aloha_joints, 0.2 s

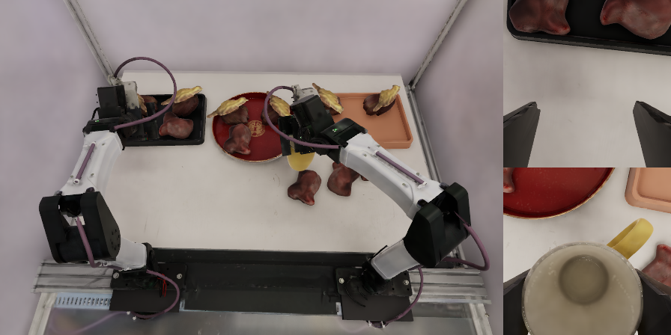R joints 37 87 75 -38 17 17, 334 -104 187, 66 14 -74, 22 -98 1, 80. L joints 7 82 64 -26 -2 -1, 374 361 166, 67 11 -73, 16 -99 0, 85. Camera -179 12 939, 50 2 -87, 3 -100 -1
[0.123, 1.431, 1.116, -0.461, -0.035, -0.015, 0.99, 0.641, 1.525, 1.309, -0.659, 0.289, 0.303, 0.92]

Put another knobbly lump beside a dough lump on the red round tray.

[0.121, 1.431, 1.116, -0.447, -0.031, -0.007, 1.00, 0.756, 1.513, 1.272, -0.641, 0.366, 0.397, 0.44]
